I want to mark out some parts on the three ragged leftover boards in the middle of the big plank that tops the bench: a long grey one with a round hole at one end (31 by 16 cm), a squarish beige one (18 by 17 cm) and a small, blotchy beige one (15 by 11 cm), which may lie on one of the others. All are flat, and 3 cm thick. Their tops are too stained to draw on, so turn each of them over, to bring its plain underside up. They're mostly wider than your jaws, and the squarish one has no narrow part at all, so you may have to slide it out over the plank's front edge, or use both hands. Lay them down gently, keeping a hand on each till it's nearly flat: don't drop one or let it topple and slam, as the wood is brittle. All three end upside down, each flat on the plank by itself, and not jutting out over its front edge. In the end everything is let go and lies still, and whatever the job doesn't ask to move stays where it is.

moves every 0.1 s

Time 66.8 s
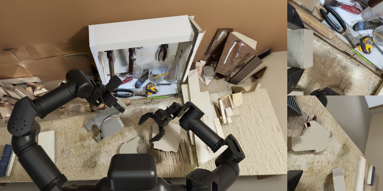C561 R498787341430557457448500585108e597744299 L466762379524594522568500427079e391685317

L505479503504500495490
L505479503505500494490
L505478503506500493490
L504477502507500493490
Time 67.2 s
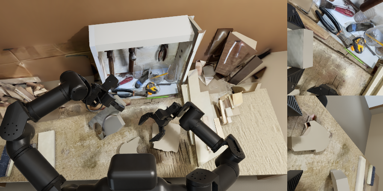C561 R498787341430557457448500585108e597744299 L466756379530591528568499427079e385685313

L505481502506501495490
L505481503507501493490
L505479503509500490490
L504479502509500489490
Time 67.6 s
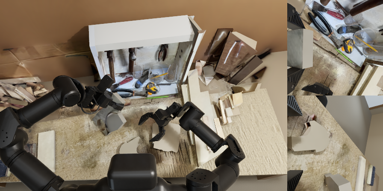C561 R498787341430557457448500585108e597744299 L467751380539585536568500427079e379688308

L504480499507500492490
L504479498505499494490
L503477498505499495490
L502477500505499495490
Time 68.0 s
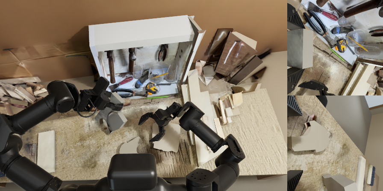C561 R498787341430557457448500585108e597744299 L466746378544580541569500428079e373690302

L501478499507497493490
L500479496508496491490
L500482494508497492490
L501488494507498493490
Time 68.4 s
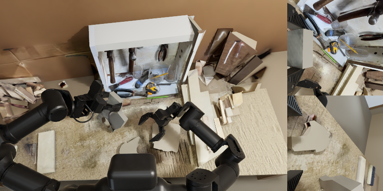C561 R498787341430557457448500585108e597744299 L465741376548572551573500431079e367694295

L502490496507498494490
L501492497506498495490
L501492498505498495490
L501492498505498495490
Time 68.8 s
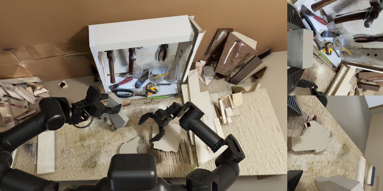C561 R498787341430557457448500585108e597744299 L465741375550565557575500434079e364697289

L501493498505498495490
L501493499504499496490
L501494500503499497490
L501493501504499497490
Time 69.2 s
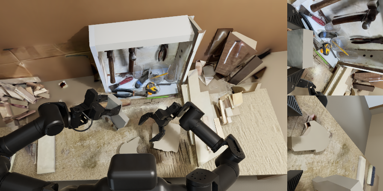C561 R498787341430557457448500585108e597744299 L464741374552561560576500435079e362700285

L501493500504499497490
L501493500504499497490
L502493500504499496490
L501493500504499496490
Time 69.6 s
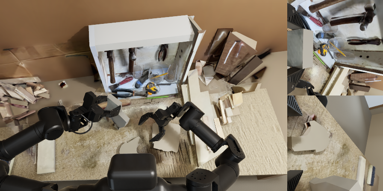C561 R498787341430557457448500585108e597744299 L464741373552557563577500436079e361702282

L501494499504499497490
L501493499504499497490
L501493500504499497490
L500493500504499497490
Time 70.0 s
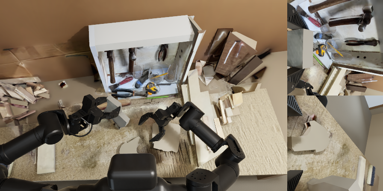C561 R498787341430557457448500585108e597744299 L464741372553554566578500437079e359703279

L501493500504498496490
L501493501503499497490
L502493501
L502492502
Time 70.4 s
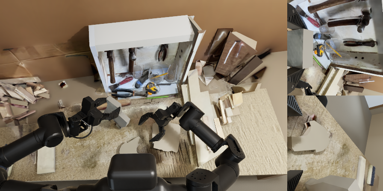C561 R498787341430557457448500585108e597744299 L463741371553551567578500438079e359704277

L501492502
L501492502
L501493502
L501495502
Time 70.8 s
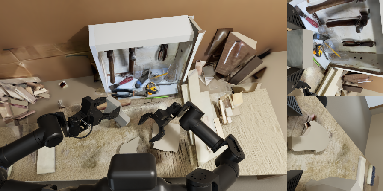C561 R498787341430557457448500585108e597744299 L464740372553550568579500438079e359704277

L501497501
L501498501
hold
hold
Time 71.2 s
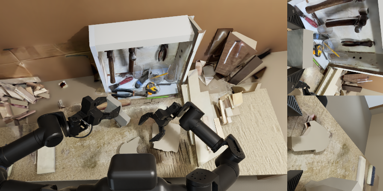C561 R498787341430557457448500585108e597744299 L464740372554550568578500438079e359705276

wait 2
L496501496502500498490
L492503492504500497490
L490508487503500496490
L492509485502501496490
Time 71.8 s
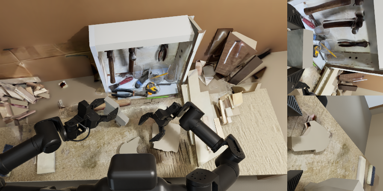C561 R498787341430557457448500585108e597744299 L461740369556543571578501438079e357707269

L493507488502501497490
L493507488503500497490
L492506487504500496490
L491508486503500495490
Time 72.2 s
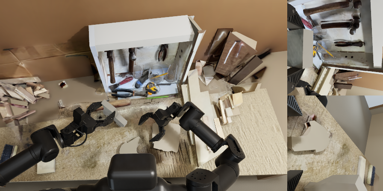C561 R498787341430557457448500585108e597744299 L458741365558536573578501438079e356709260

L491508486503500495490
L493507488502500496490
L494507487502500496490
L493506487503500496490
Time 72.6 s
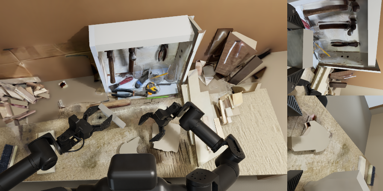C561 R498787341430557457448500585108e597744299 L454742361560528575578501438079e357711251

L492507486503500496490
L492507486503500496490
L493506488503500496490
L492507489502500496490
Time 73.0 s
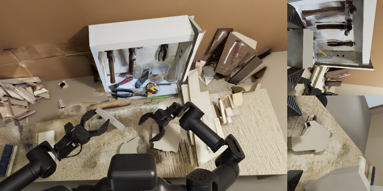C561 R498787341430557457448500585108e597744299 L451743357561520576578501437079e357711244

L491508489503500495490
L490508488503500495490
L490509488503500496490
L492508490502499496490
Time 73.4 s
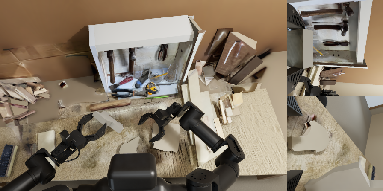C561 R498787341430557457448500585108e597744299 L448745352562512577578501437079e358712240

L492508490
L492508489
L491509488498500501490
L490510488
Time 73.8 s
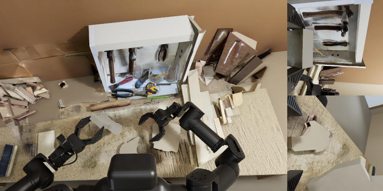C561 R498787341430557457448500585108e597744299 L445746348562511577578501437079e359711235

L492510490
L492510490
L491512489497500501490
L490513488497500501490
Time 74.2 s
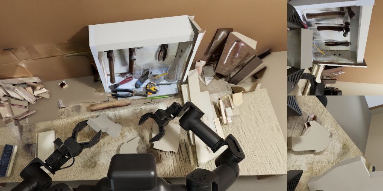C561 R498787341430557457448500585108e597744299 L442748345563512577578501437079e361710230

L491512488497499501490
L492511490497499501490
L492512490497500501490
L492512489
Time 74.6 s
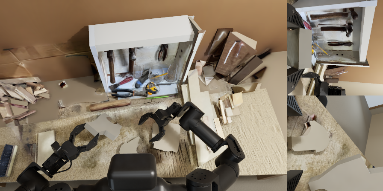C561 R498787341430557457448500585108e597744299 L439751341562514577578501437079e363708226

L491513488497499501490
L491513488497499501490
L492512490
L492512490
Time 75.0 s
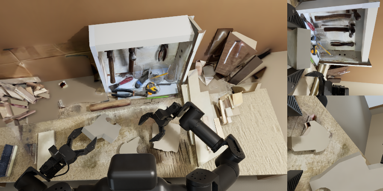C561 R498787341430557457448500585108e597744299 L436754337562515577578501437079e364707223

L491513489497500501490
L491514488497500501490
L492513489497499501490
L493513490497499501490
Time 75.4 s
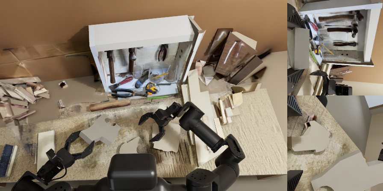C561 R498787341430557457448500585108e597744299 L433757333562517577578501437079e366706220

L492514490497500501490
L492515490497500501490
L492515489497499501490
L492515489497499501490
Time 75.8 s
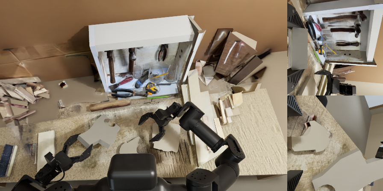C561 R498787341430557457448500585108e597744299 L430760330562518576578501437079e366705218

L492515490497500501490
L493515490497500501490
L493515490497499501490
L492516490497499501490
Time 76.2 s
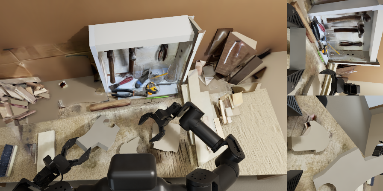C561 R498787341430557457448500585108e597744299 L427764327561520576578501437079e367705217

L492517490497499501490
L493516490497500501490
L493515491497500501490
L493516491
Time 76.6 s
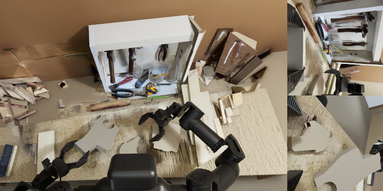C561 R498787341430557457448500585108e597744299 L425768324561522576577501437079e367705217

L493517490
L493517490497499501490
L495516492497499501490
L495516492497500501490
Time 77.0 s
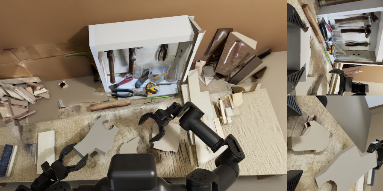C561 R498787341430557457448500585108e597744299 L423773321561523576578501437079e368706217

L494517492497500501490
L494518491497500501490
L494518491497499501490
L495516492497499501490
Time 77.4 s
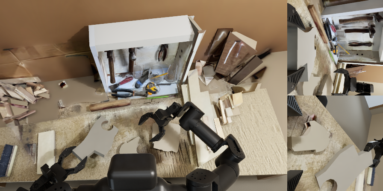C561 R498787341430557457448500585108e597744299 L421778319561525575578501437079e367708217

L496516492497500501490
L496517493
L495519492497500501490
L495519492497499501490
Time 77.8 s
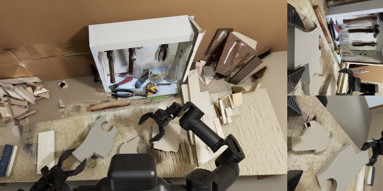C561 R498787341430557457448500585108e597744299 L419783317560527575578501437079e367709218

L496517492497499501490
L497518493497500501490
L496519494497500501490
L496519493497500501490
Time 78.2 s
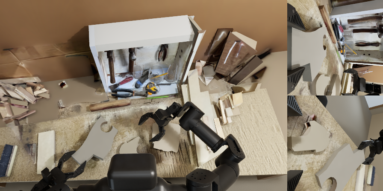C561 R498787341430557457448500585108e597744299 L418788315560529575578501437079e367712219

L497519493497500501490
L497518493
L498518494
L498519494497499501490
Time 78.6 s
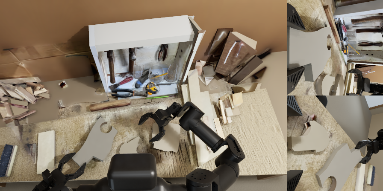C561 R498787341430557457448500585108e597744299 L416793314560530574578501437079e366715220

L498520494497499501490
L498520494497500501490
L498518495497500501490
L498515495497500501490
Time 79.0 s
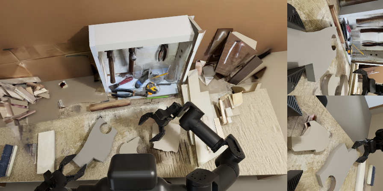C561 R498787341430557457448500585108e597744299 L416798313559532574578501437079e366718221

L499513495
L499511495
L499510495
L499509495
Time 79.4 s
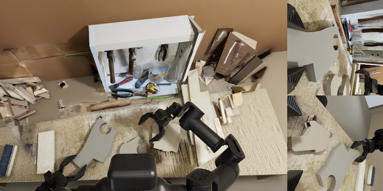C561 R498787341430557457448500585108e597744299 L415800313559532574578501437079e366719222

L500508496
L500508496497500501519
L500508496497500501519e503500494
L500507496497500501517e503501494
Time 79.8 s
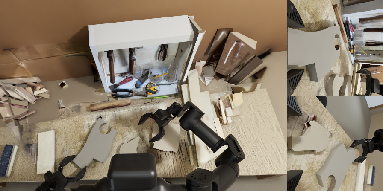C561 R498787341430557457448500585108e597744299 L415802312559534573578501437092e366719221

L500504497498499500509
L501503497
L501503496
L500502498
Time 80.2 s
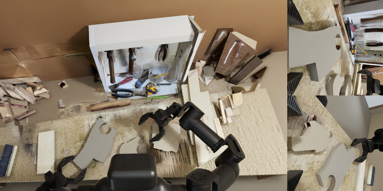C561 R498787341430557457448500585108e597744299 L415802312559534573578500437098e367719220

hold
L499495499
L499489498
L498486498
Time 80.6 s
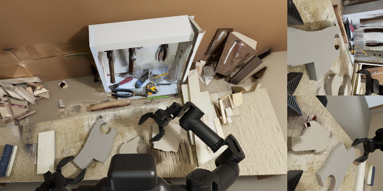C561 R498787341430557457448500585108e597744299 L415800311559535573578500437098e367717219

L498486498
L498485498
L498485498
L499490499
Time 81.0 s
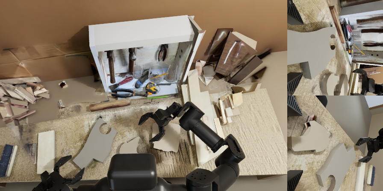C561 R498787341430557457448500585108e597744299 L414794311559535573578500437098e368712217

L499490498500500500505
L499487498500500500505
L498486498
L498486498500500500507
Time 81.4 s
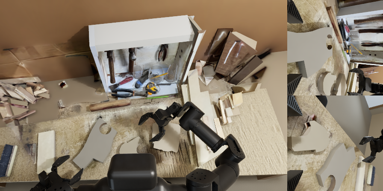C561 R498787341430557457448500585108e597744299 L414789310559534573578500437103e368708215

L498486498500500500505
L498486498
L499492499
L499498500
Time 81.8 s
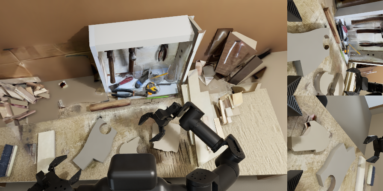C561 R498787341430557457448500585108e597744299 L413785309559534573578500437107e369704214

L500500500
hold
hold
hold
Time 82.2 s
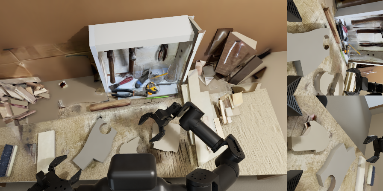C561 R498787341430557457448500585108e597744299 L413785309559534573578500437107e369704214

hold
hold
hold
hold
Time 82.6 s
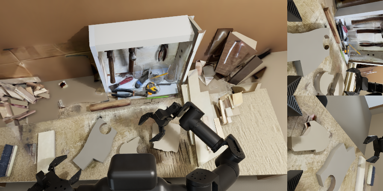C561 R498787341430557457448500585108e597744299 L413785309559534573578500437107e369704214

hold
hold
hold
hold
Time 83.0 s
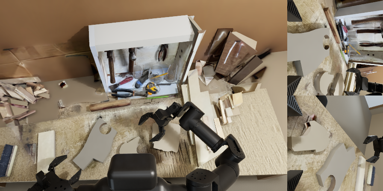C561 R498787341430557457448500585108e597744299 L413785309559534573578500437107e369704214

done
